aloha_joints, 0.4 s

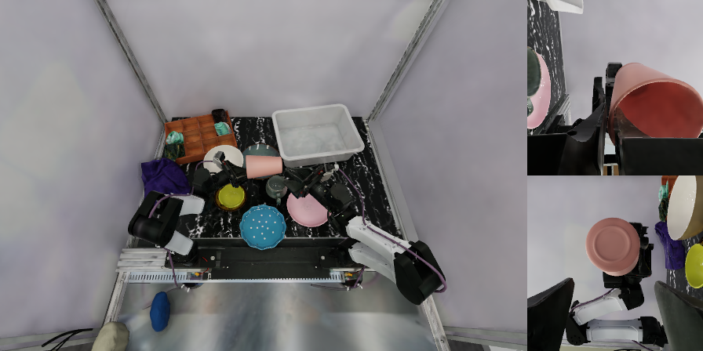R joints 32 54 16 41 -12 90, 242 -77 253, 73 68 6, 5 3 -100, 84. L joints -19 87 23 67 39 -97, 286 64 216, 52 -85 5, 4 8 100, 5. Camera -178 15 971, 51 0 -86, 0 -100 0
[-0.337, 1.512, 0.405, 1.171, 0.689, -1.693, 0.06, 0.552, 0.935, 0.277, 0.712, -0.202, 1.575, 1.00]

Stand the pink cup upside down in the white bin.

[-0.337, 1.512, 0.396, 1.197, 0.686, -1.694, 0.00, 0.554, 0.927, 0.275, 0.711, -0.196, 1.575, 1.00]
